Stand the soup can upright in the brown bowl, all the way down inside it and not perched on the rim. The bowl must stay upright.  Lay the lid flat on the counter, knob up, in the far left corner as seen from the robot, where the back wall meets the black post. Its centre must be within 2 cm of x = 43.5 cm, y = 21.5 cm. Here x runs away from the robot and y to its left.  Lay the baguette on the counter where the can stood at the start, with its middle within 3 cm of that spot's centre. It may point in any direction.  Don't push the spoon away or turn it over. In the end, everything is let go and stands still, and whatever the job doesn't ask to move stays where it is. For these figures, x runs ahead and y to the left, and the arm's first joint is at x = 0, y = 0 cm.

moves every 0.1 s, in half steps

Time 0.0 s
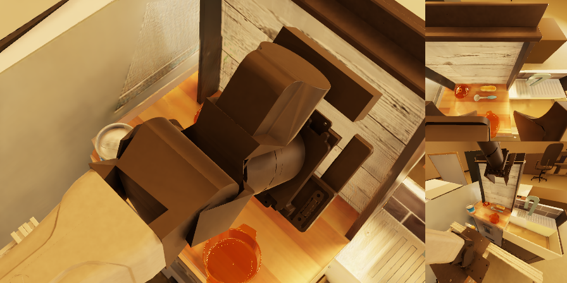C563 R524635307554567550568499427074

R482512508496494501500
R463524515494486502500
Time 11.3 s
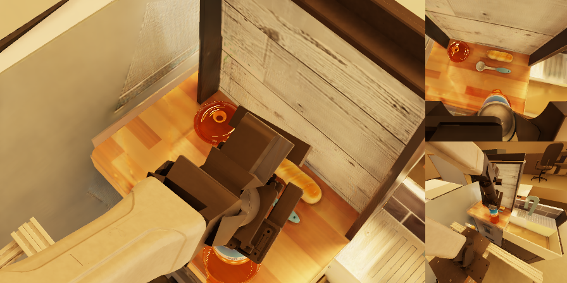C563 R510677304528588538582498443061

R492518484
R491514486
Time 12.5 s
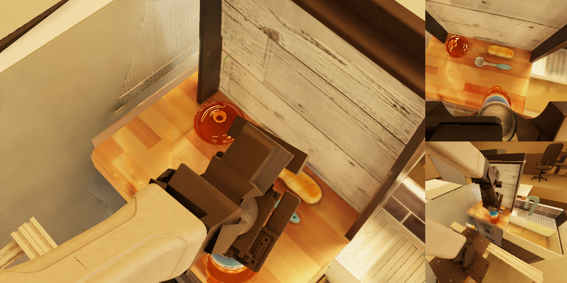C563 R509679302526589537583499444061

R502514493
R501526491
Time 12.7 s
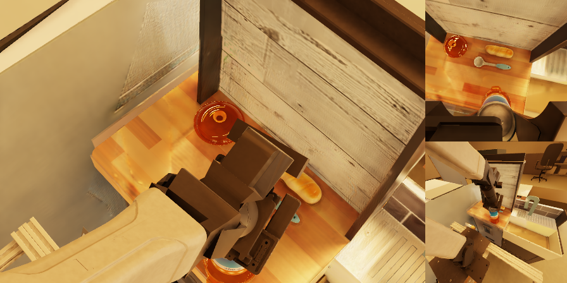C563 R509681302527589538583499444061

R500532494
R499536496
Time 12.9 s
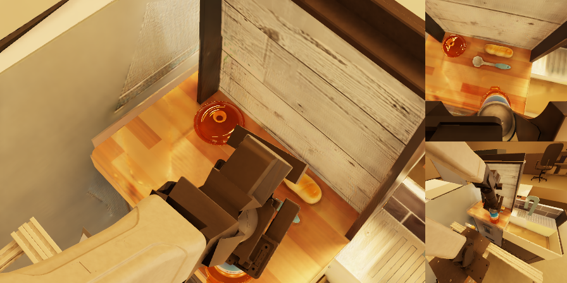C563 R509683301528588539583498444061

R497538497
R496540495
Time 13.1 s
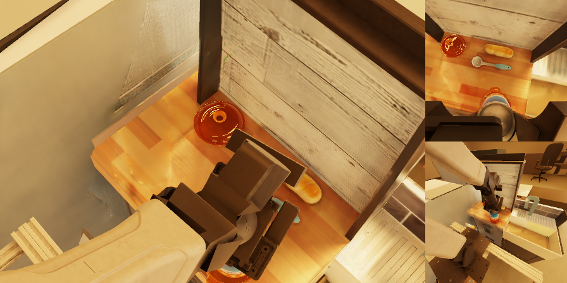C563 R509685301529587539583498444061

R496532495496500506490
R497526497
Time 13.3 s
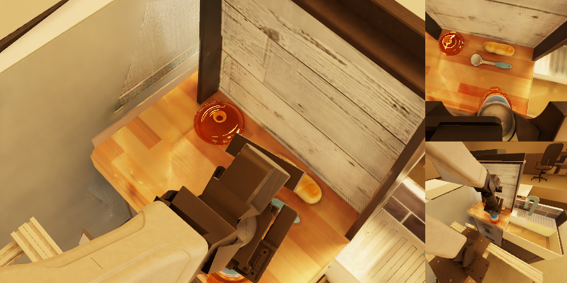C563 R509686301528588539583498444061

R497526499
R497528499
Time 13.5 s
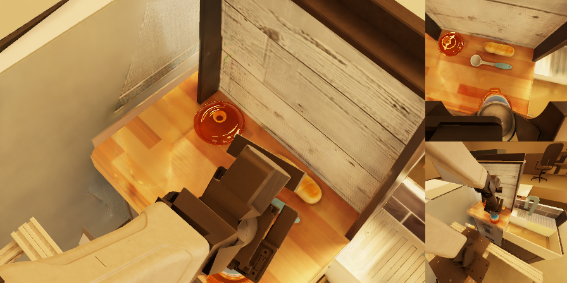C563 R510687302528587539583499444061

R497530497
R497528497
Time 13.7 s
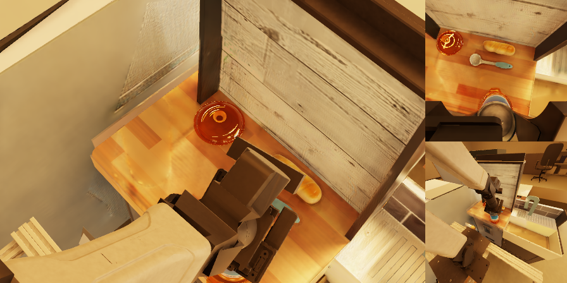C563 R509689302528588539583499444061

R497522497
R497518497
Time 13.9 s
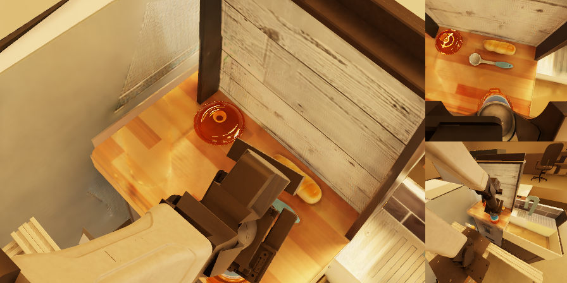C563 R509690302528588539583499444061

R497514497
R497512497
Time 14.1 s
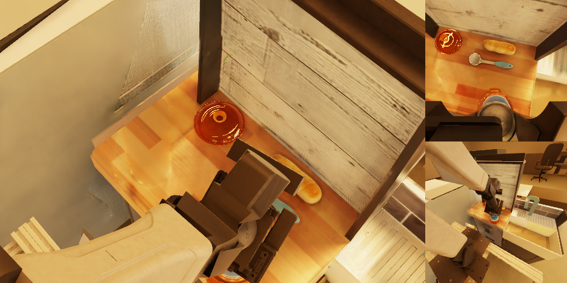C563 R509690302528588539583499444061

R497512497
R497512497
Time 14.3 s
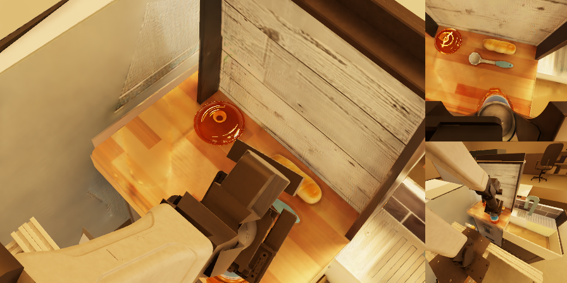C563 R509691301527588538583499444061

R499508498
R499504498
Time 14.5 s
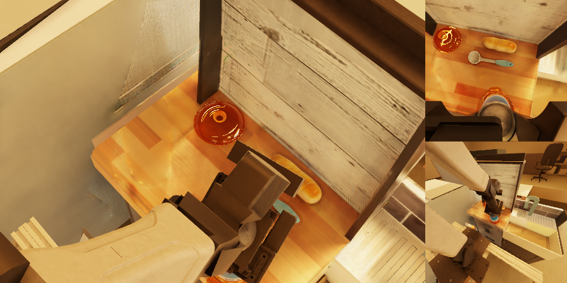C563 R509691301527589538583499444061

hold
hold
hold
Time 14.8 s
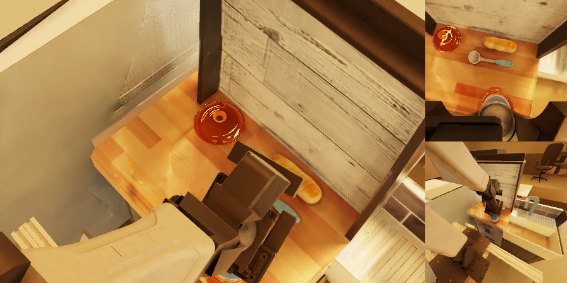C563 R509692301527589538583499444061

R500500500500500500514
R501500502500500500513
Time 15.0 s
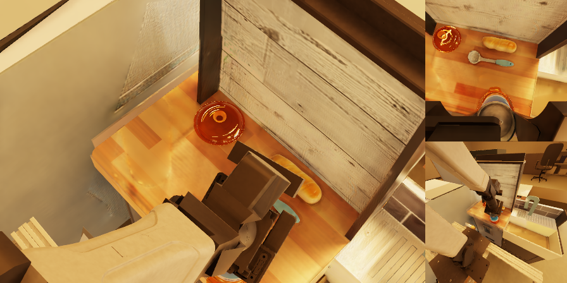C563 R509692301526589538583499444069

R500500500500500500511
hold
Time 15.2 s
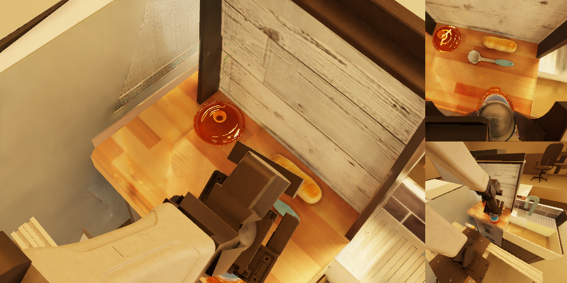C563 R509692301526589538583499444074

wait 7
R507478508506500494500
R513458513513500487500
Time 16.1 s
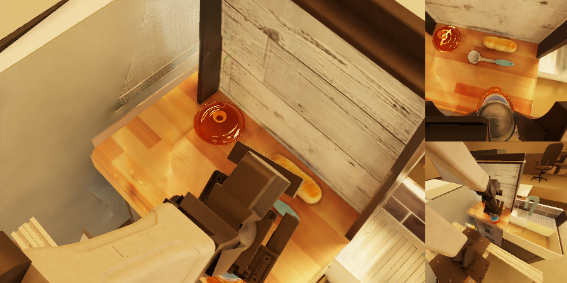C563 R509691301527588538583499444074

R509420509513500487500
R503392503509500491500
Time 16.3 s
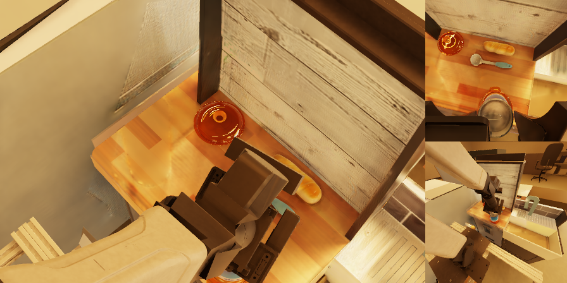C563 R509688301528587540583499444074

R510394511507492489500
R530400534511482482500
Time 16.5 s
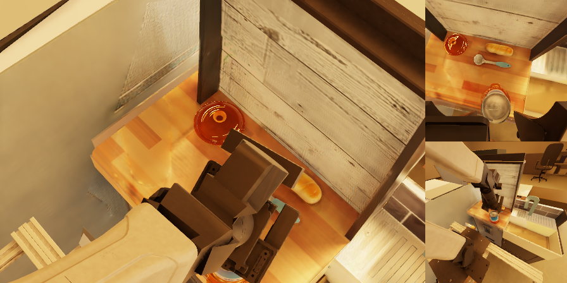C563 R509679300528587540584498445074

R533432537506468479500
R527462531501458477500
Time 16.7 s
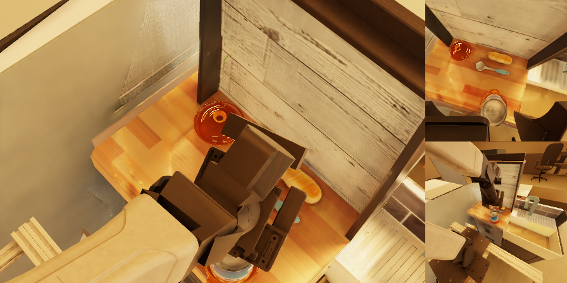C563 R511676302530585543586496449074

R527482531498452475471
R531494536496448476471
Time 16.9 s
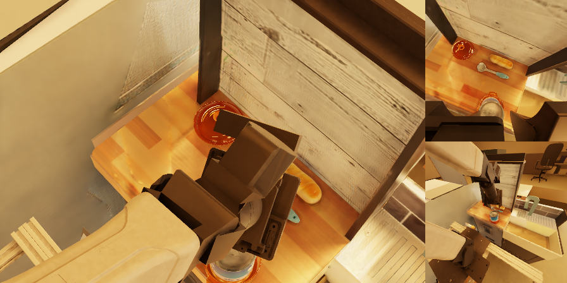C563 R513675304529584546592489462049

R532502538494446477486
R532502540496446476508
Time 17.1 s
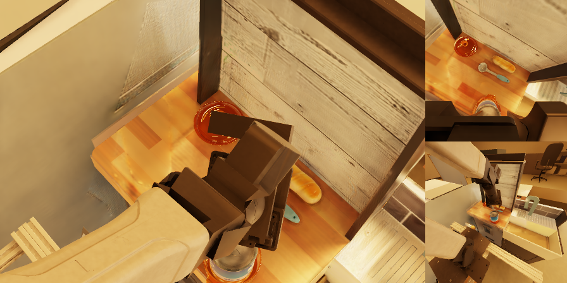C563 R515678306527584547595484474047

R535496543498444475500
R536496545498444475500
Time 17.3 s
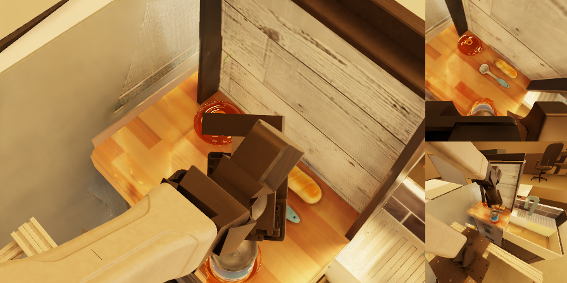C563 R516679308524583550597479487047

R536496545498444475500
R538496544497446473500
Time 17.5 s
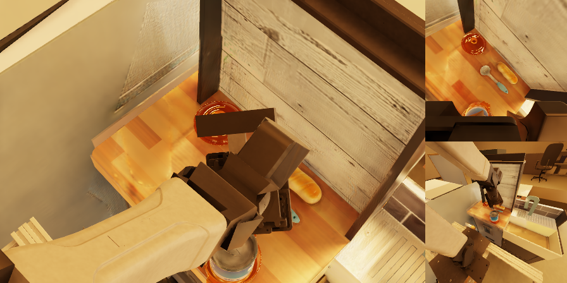C563 R518681310521583552597475501047

R538496544499446473500
R540496544499446473500
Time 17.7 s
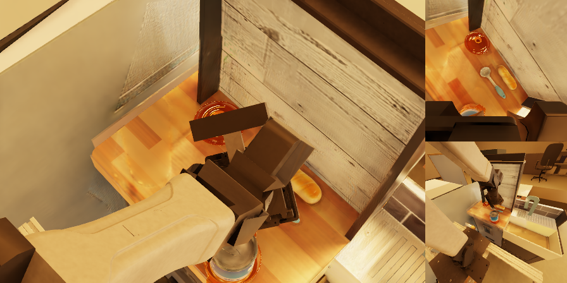C563 R520682312519582554594470514047

R542500545497446473500
R544502549499446473500
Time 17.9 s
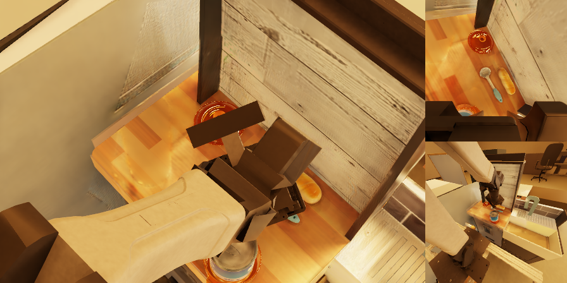C563 R523684314516582555590465526047

R542502549499446473500
R539502546500446475500
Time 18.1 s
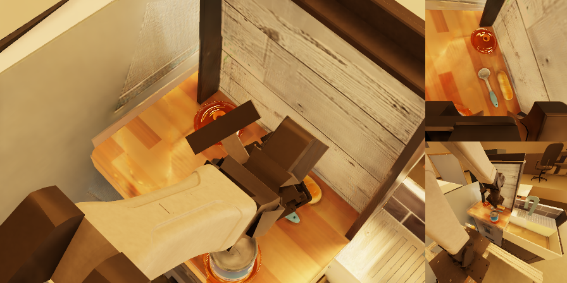C563 R525686317513582555584461538047

R536502545500446475500
R533502544500448475500
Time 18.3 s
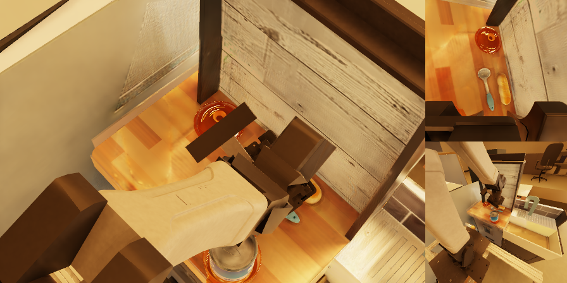C563 R527688319509582556576458549047

R527496535501460478500
R521494533503474484500
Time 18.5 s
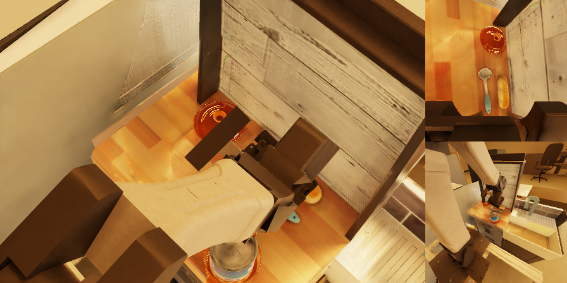C563 R528689320507582556569456557047

R521494531505486490500
R520496529504492492500
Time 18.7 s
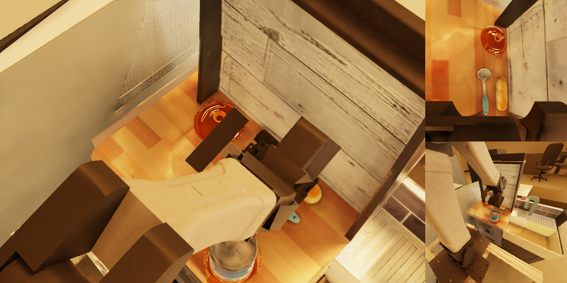C563 R529690321506582557567454559047

R518500528503496495500
R517500526503496495500
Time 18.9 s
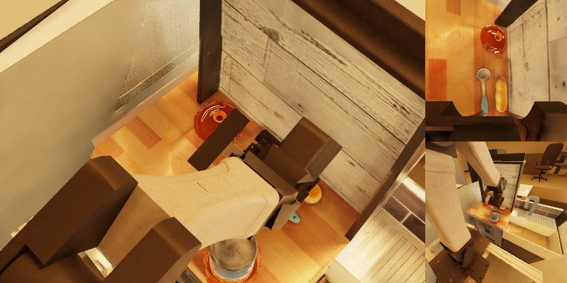C563 R530691322506582557566454559047

R518500528503496495500
R517498526503498495500
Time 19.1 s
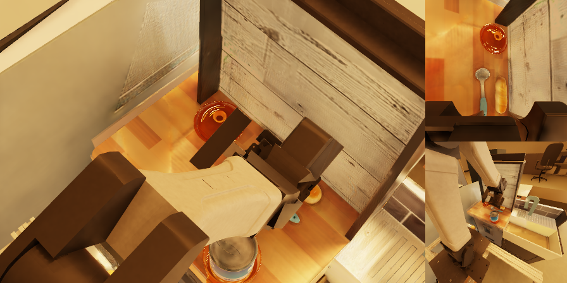C563 R531692323506582557566454560047

R514492523505498496500
R513488519
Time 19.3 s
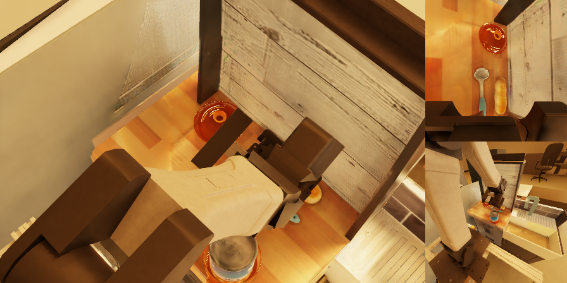C563 R531693323506582557566454560047

R510488518
R508488518
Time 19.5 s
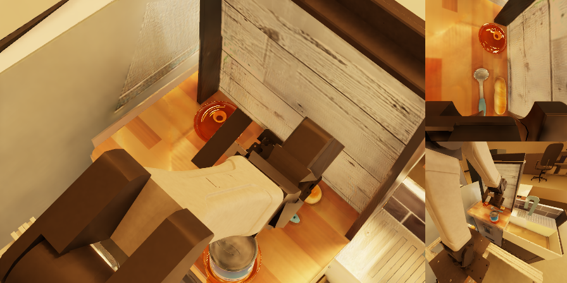C563 R531693323506582557565453560047

R508488518
R509490514
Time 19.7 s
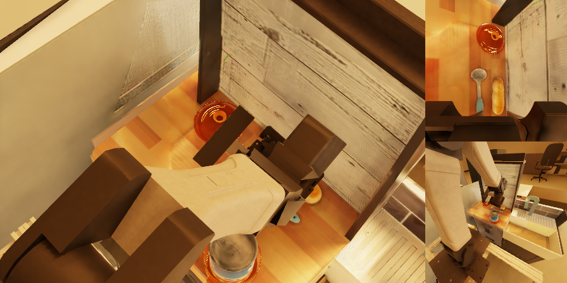C563 R532692324507581558565452559047

R505494509
R501498504
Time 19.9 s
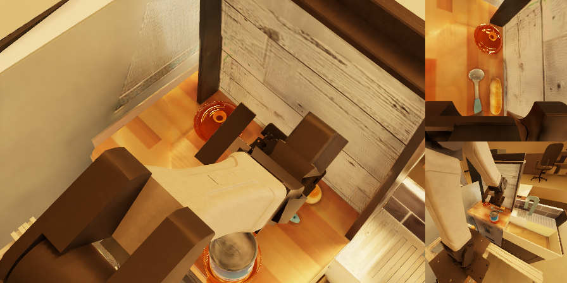C563 R533691325507581558565452559047

hold
hold
R502514512
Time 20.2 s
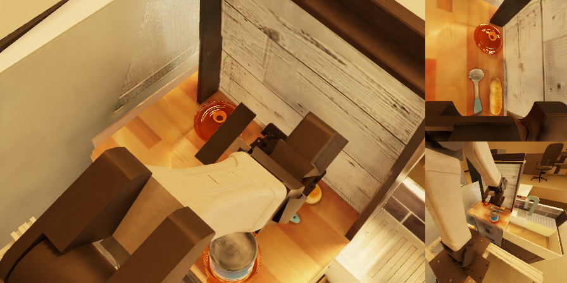C563 R533691325507581559565451559047

R503530520
R499528517
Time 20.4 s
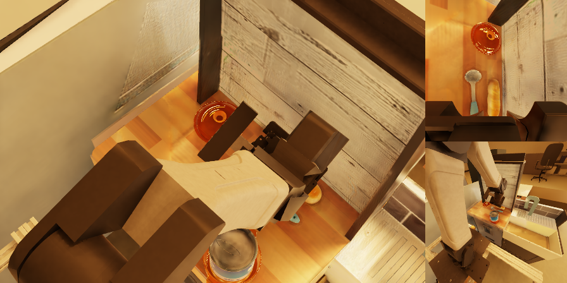C563 R533694327507580559564451559047

R496528514
R503522514
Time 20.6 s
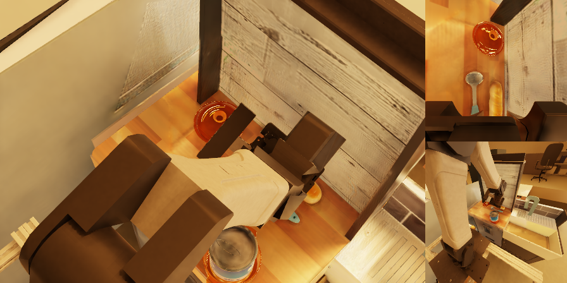C563 R533696328507581559563451560047

R505522515
R501520508
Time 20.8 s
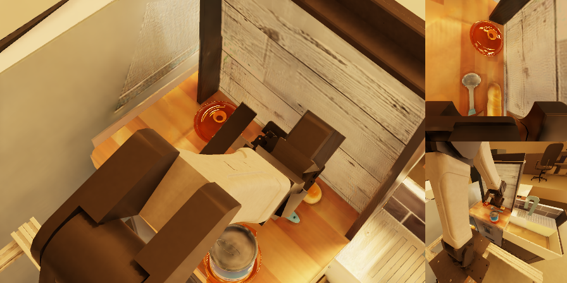C563 R534698330506580559563451560047

R500518506
R502514506
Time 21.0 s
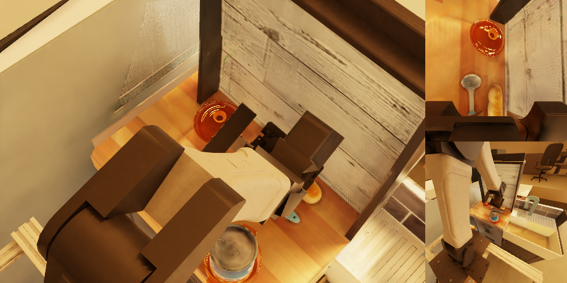C563 R534699331506580559563451560047

R503514508
R504516507
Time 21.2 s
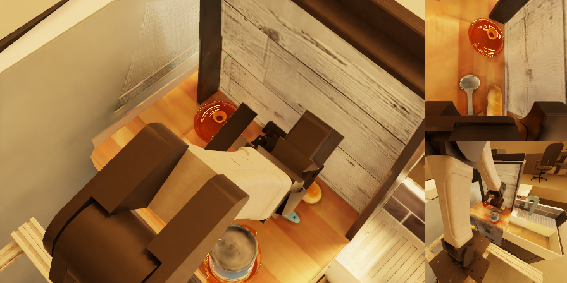C563 R534700332506580559563451560047

R502516506
R501514502
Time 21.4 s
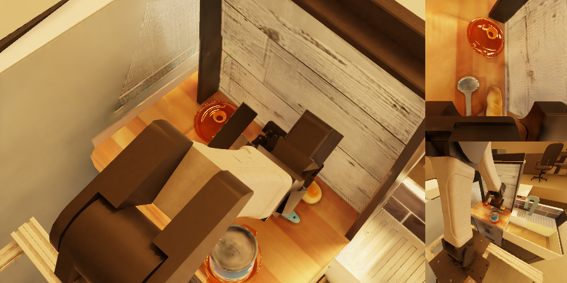C563 R534701332506580559563451560047

R502508499
R503502497
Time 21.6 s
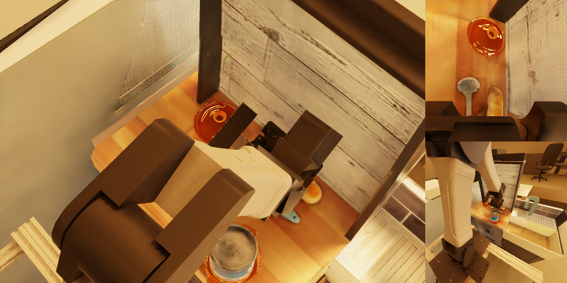C563 R534702332506580559563451560047

R503502497
R501502497
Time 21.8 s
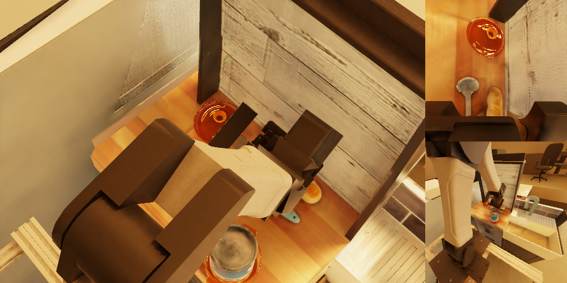C563 R534702333506580559563451560047

R501502496
R501502497
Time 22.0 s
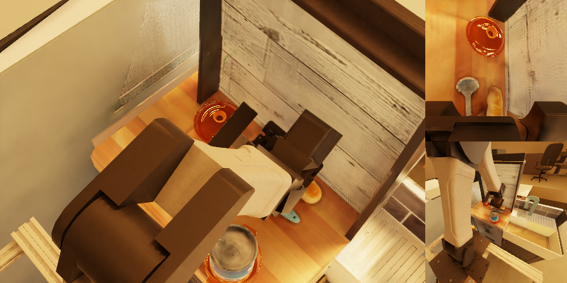C563 R534702332506581559564451560047

hold
hold
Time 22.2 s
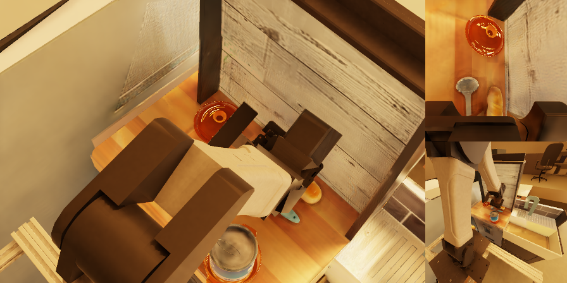C563 R534702332507581558564452559047

hold
hold
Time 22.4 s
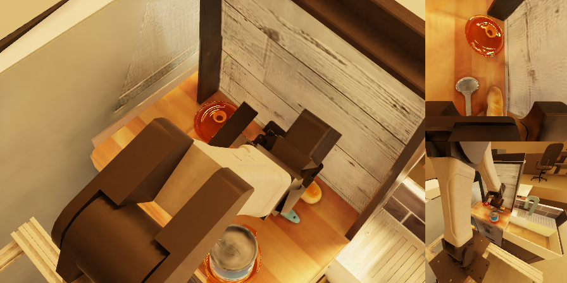C563 R534702332507581558565452559047

R499500498498500501468
R500500500498500501468
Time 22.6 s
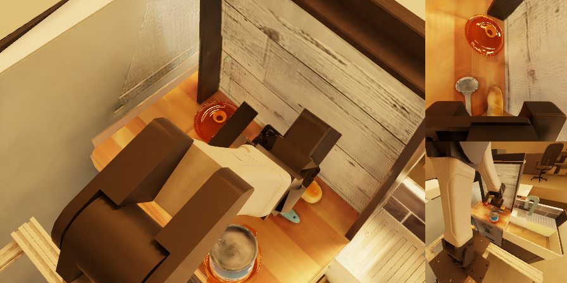C563 R534702332507581558565452559032

R500500500500498500482
R497502499498498501487
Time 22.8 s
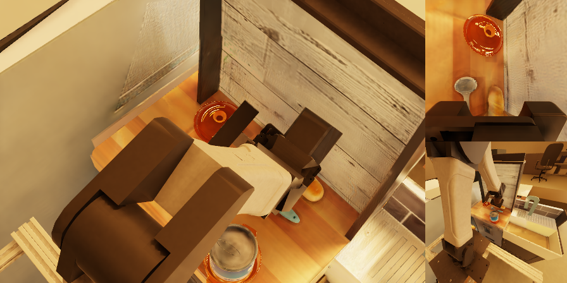C563 R535702332508581558564451559028

R497502497498498501487
R497502497498498501487
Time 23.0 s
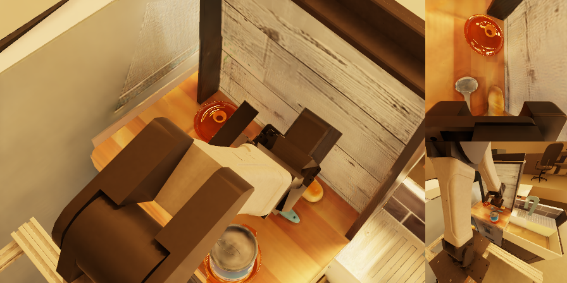C563 R534702332507581558565452559028

R501488502501498497490
R504476507505500496490
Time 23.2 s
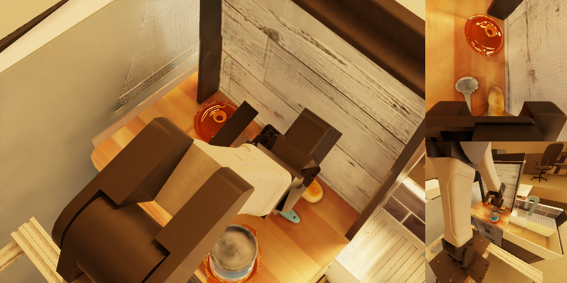C563 R534702332507581558565452559028

R500442500504500494490
R494410494505500496490
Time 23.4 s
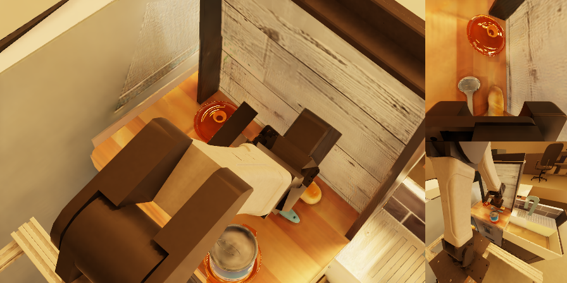C563 R533701331506583556566454560028

R464388499503502497490
R443380513505504496490
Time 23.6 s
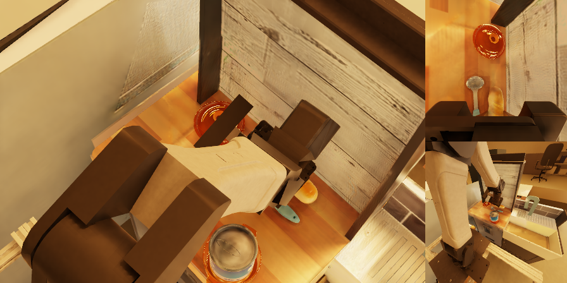C563 R530694330505583555565456561028

R423416521504506501490
R419454516501510504490
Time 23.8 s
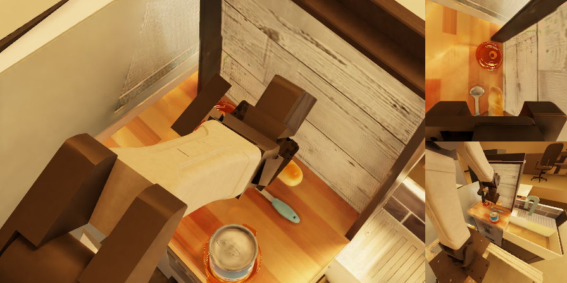C563 R523687334505582557564454561028

R419486504495514510490
R413502493489516512490
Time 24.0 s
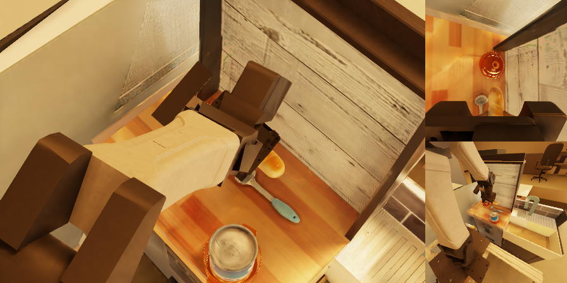C563 R516687336503584555566457562028

R413502491489518512490
R413498493493518511490
